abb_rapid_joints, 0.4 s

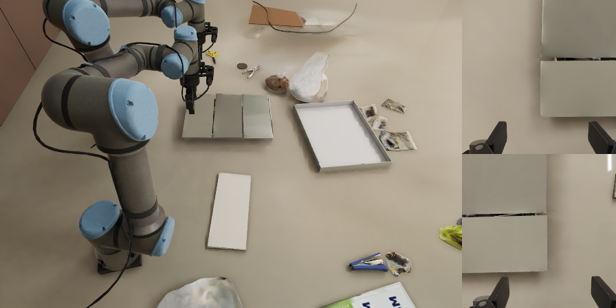R joints -23 -99 -97 -72 91 80, 333 148 220, 0 0 -100, -23 -97 0, 88. L joints -53 -81 -115 -74 92 50, 404 451 223, 0 0 -100, -23 -97 0, 87. Camera 280 -787 977, 15 64 -75, 98 -22 0
T_ROB_R: MoveAbsJ [-23.2,-99.5,-97.5,-72.4,91.3,80.1], vmax, fine, tool0;
T_ROB_R: g_MoveTo 87.6;
T_ROB_L: MoveAbsJ [-52.8,-81.4,-115.0,-74.0,91.6,50.4], vmax, fine, tool0;
T_ROB_L: g_MoveTo 86.6;

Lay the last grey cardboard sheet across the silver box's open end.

Stop;
